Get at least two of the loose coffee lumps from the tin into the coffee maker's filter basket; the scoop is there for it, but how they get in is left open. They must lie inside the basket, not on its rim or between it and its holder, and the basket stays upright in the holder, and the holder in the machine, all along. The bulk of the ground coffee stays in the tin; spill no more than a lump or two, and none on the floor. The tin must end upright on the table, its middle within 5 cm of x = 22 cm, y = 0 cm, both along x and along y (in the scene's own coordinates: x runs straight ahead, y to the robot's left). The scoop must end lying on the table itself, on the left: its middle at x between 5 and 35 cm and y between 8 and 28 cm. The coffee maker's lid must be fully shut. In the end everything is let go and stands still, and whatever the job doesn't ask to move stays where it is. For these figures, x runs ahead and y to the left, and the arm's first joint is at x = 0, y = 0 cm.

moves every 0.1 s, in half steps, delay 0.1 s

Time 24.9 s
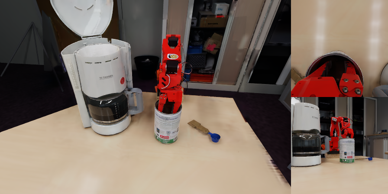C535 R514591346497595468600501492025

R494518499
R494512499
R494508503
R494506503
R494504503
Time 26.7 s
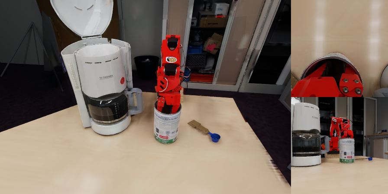C535 R512592345496595468599501489015

R504498497500498500493
R506496497
R506496497
R506494497
R506490497
R504468501492498501500
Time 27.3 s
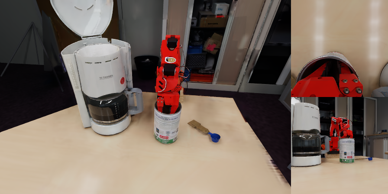C535 R511593346496595470599501489011

R507448505486500502500
R509432505472500502500
R511428504462502504500
R513432504462502502500
R511438504464502501500
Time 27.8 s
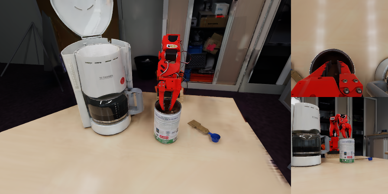C535 R512578348493587451599500488011

R508464501478500501500
R506484499492500499500
R506494499
R506492497
R506492497
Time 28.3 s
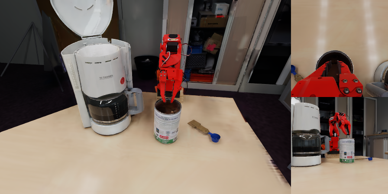C535 R513574348493583444599500487011

R506494497
R504496497
R504498499
hold
hold
